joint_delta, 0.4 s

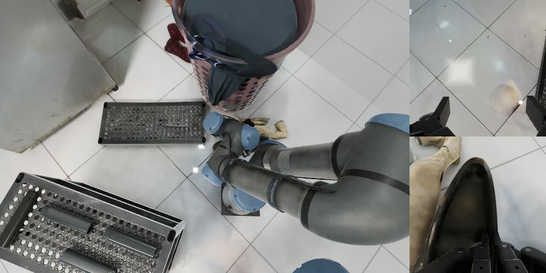R joints -124 -73 -156 -74 75 131, -47 -446 70, -58 9 -81, -24 93 28, 6. L joints -46 -53 -110 -84 71 39, 373 297 488, 48 1 -88, 0 -100 -1, 88. Camera 149 -203 999, 1 -30 -95, -100 -3 0

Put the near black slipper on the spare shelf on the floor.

R633621551330553673494 L500500500500500500501
